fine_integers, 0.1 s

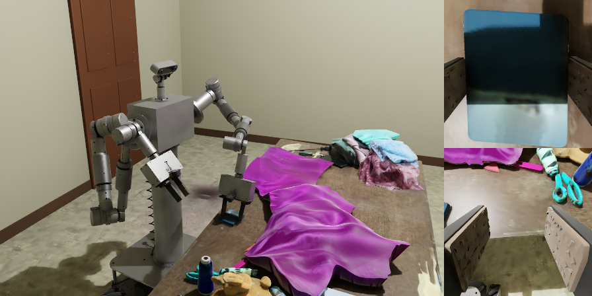R 477 -449 202, 67 5 -74, 8 -100 1, 42. L 544 -205 19, -1 -34 -94, -100 3 0, 73. Base. Camera 1260 -1455 846, -49 80 -34, 85 52 0
47670,-44883,20239,-29081,-1220,-11181,4156,54361,-20476,1855,20007,-20575,3599,7309,0,0,0

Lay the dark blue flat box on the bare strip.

47696,-44907,20267,-29083,-1215,-11215,4019,54360,-20474,1854,20007,-20575,3597,6422,0,0,-4
